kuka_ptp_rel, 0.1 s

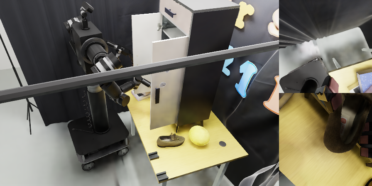R joints 118 -99 -109 -56 112 -73 -88, 577 -392 188, 86 15 -48, -19 -79 -58, 89, tips -31 90 161, 8 184 206, 3 209 182, 3 227 151. L joints 75 114 51 105 -29 -78 -109, 460 292 269, -13 -81 -57, -72 -32 62, 117, tips -34 -92 163, 55 -219 212, 49 -245 186, 47 -261 153. Torso joints 54. Base. Camera -329 -1677 1475, 36 70 -62, 89 -46 0

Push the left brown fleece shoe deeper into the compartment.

R: PTP_REL {A1 -1.54, A2 0.27, A3 -0.01, A4 -2.37, A5 -0.12, A6 -0.20, A7 -0.78}
R: GRIP(110.8)
R: SET_thumb({thumb_x -3.3, thumb_y -2.2, thumb_z 2.4})
R: SET_index({index_x 26.1, index_y 15.0, index_z 12.3})
R: SET_middle({middle_x 27.9, middle_y 17.0, middle_z 12.6})
R: SET_ring({ring_x 26.7, ring_y 17.3, ring_z 11.5})
SET_base({forward 0.2, left 0.0, turn_left 0.13})
